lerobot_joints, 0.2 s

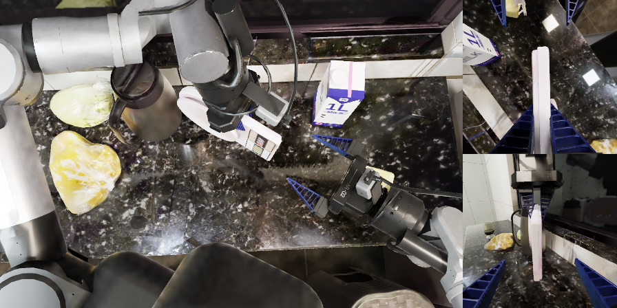R joints -45 -64 61 -90 1 -50 -32, 375 -39 223, 10 99 1, 99 -10 0, 101. L joints 73 152 92 -97 121 67 136, 383 93 249, -4 -36 -93, -99 11 0, 20. Camera 141 8 1063, 21 10 -97, 43 -90 0
{"right_j1.pos": -45.3, "right_j2.pos": -64.0, "right_j3.pos": 61.4, "right_j4.pos": -89.5, "right_j5.pos": 1.5, "right_j6.pos": -50.5, "right_j7.pos": -31.8, "right_grip.pos": 97, "left_j1.pos": 73.3, "left_j2.pos": 152.1, "left_j3.pos": 92.4, "left_j4.pos": -97.5, "left_j5.pos": 121.2, "left_j6.pos": 66.9, "left_j7.pos": 136.1, "left_grip.pos": 19}

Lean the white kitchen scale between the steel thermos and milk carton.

{"right_j1.pos": -45.6, "right_j2.pos": -65.0, "right_j3.pos": 61.2, "right_j4.pos": -89.9, "right_j5.pos": 1.3, "right_j6.pos": -51.0, "right_j7.pos": -31.2, "right_grip.pos": 100, "left_j1.pos": 73.3, "left_j2.pos": 152.1, "left_j3.pos": 92.4, "left_j4.pos": -97.5, "left_j5.pos": 121.2, "left_j6.pos": 66.9, "left_j7.pos": 136.1, "left_grip.pos": 0}
